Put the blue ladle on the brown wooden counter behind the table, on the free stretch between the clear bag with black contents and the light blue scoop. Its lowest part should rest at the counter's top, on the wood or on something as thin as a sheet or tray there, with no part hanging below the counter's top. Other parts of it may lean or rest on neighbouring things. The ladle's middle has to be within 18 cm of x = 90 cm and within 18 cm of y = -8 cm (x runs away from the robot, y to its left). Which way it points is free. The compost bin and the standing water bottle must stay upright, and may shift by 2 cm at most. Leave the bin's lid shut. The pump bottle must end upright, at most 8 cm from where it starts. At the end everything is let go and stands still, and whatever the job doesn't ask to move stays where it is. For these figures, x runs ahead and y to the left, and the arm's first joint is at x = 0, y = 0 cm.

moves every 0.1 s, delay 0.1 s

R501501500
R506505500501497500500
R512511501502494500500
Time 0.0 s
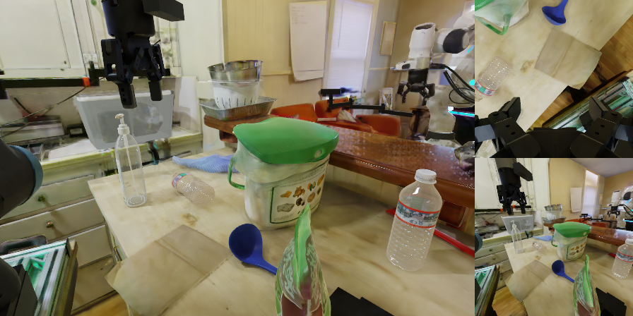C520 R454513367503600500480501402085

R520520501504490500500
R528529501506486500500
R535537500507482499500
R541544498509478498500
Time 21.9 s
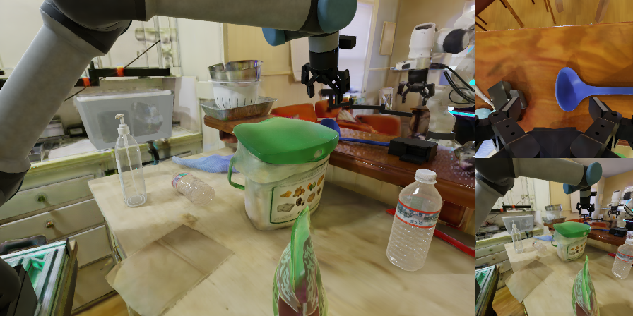C520 R562523446521591537564516425084

done
